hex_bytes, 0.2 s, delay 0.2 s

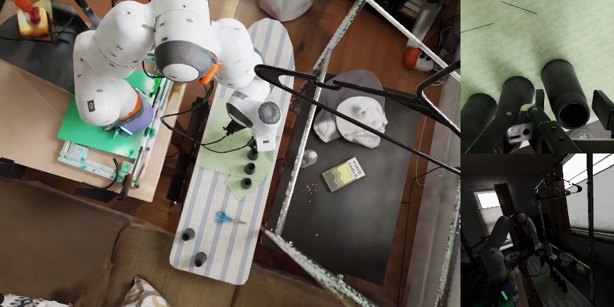R 115 1210 257, 0 100 0, 64 0 77, 50. Camera 1425, 0 99 16, 100 0 0

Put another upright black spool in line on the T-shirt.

7F67D3665800800800694
